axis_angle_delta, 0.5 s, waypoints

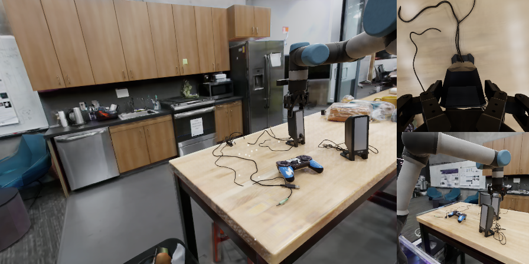R 663 -138 153, 0 0 -100, 9 -100 0, 64. Camera -13 577 383, 91 -30 -30, -35 -93 -10

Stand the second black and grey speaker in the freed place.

position: 0.1 0.1 4.5; gripper: 8.5
